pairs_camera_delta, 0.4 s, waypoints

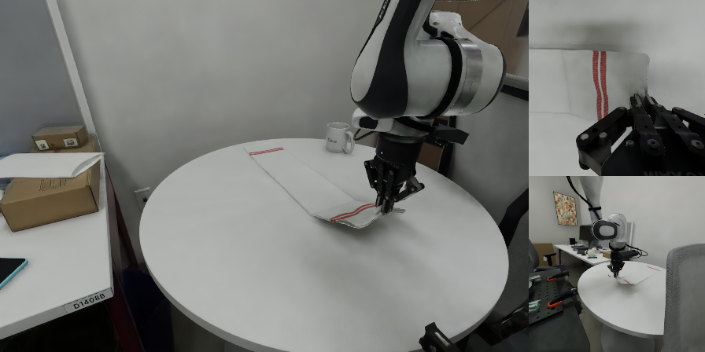R 246 64 575, 0 88 48, 42 43 -80, 9. Camera 421, -1 -88 -47

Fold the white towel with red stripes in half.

position x=+3 y=-81 z=-72 rotation rx=-0.9 ry=+1.0 rz=+0.3 grip=-9
